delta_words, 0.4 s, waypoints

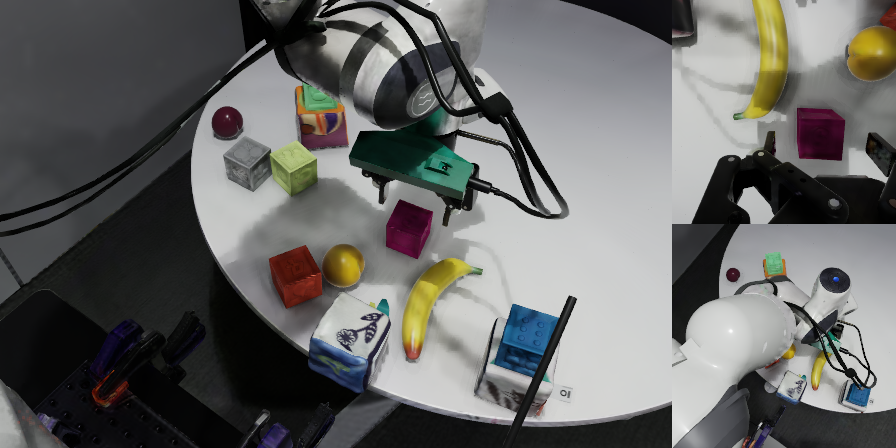R 107 661 576, -1 100 -2, -91 0 42, 88. Camera 754, 0 77 64, 100 0 0

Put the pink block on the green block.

R down 15 away 23 tipaway 1 tipright 1
